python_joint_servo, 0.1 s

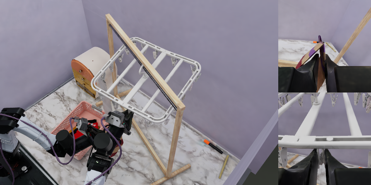R joints 25 70 64 24 11 -6, 398 -153 446, 93 23 29, 23 -97 3, 13. L joints -62 103 59 64 -38 -13, 334 -96 288, 90 -36 25, -44 -80 41, 12. Camera -86 -638 1371, 48 43 -76, 67 -74 0
right.servo_j([0.434, 1.230, 1.120, 0.420, 0.188, -0.099])
right.gripper.move(0.013)
left.servo_j([-1.073, 1.805, 1.025, 1.108, -0.665, -0.235])
left.gripper.move(0.012)

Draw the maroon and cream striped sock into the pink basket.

right.servo_j([0.434, 1.230, 1.126, 0.408, 0.187, -0.101])
right.gripper.move(0.050)
left.servo_j([-1.000, 1.623, 0.859, 0.971, -0.524, -0.361])
left.gripper.move(0.000)
